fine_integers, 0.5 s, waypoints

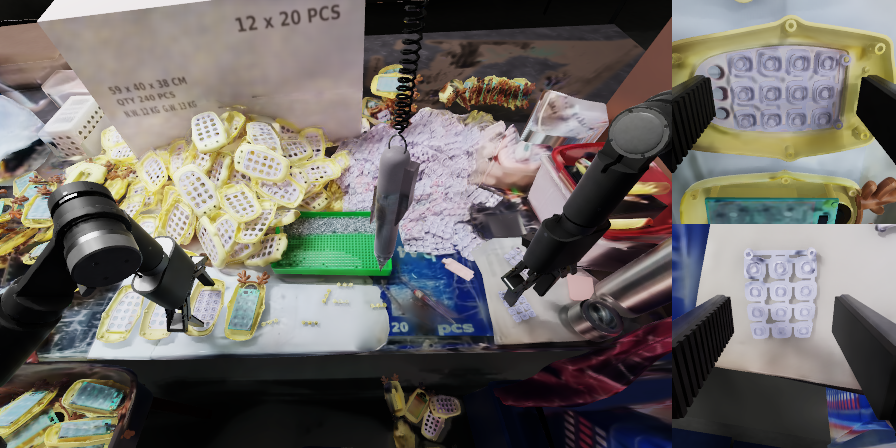R 495 -350 45, -13 -5 -99, 32 -95 0, 54. L 475 258 13, 5 1 -100, 100 -1 5, 73. Camera 262 -34 597, 57 5 -82, 4 -100 -4
49530,-34975,4537,30669,5082,-2057,5379,47469,25751,1323,22089,21939,730,7295

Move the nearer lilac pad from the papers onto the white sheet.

49530,-35020,4469,30688,4912,-2003,5628,47391,22546,6123,24145,19596,759,7476
